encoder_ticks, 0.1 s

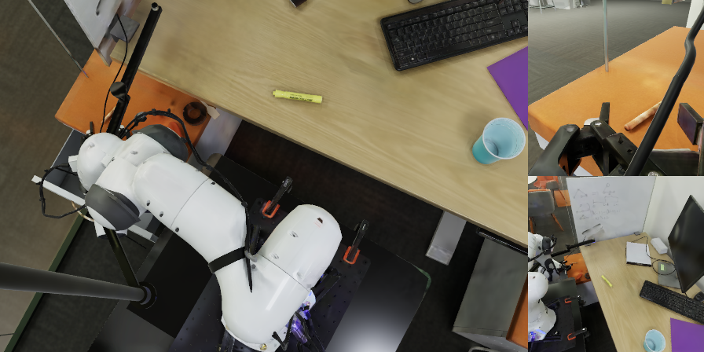R joints 83 87 9 -85 -134 103 -13, 633 -158 577, 62 -75 -22, -77 -64 -1, 70. Camera -2 66 2156, 11 -19 -98, -87 -49 0
2994,3034,2152,1079,527,3216,1895,70

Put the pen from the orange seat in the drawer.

2995,3034,2150,1079,527,3216,1895,70
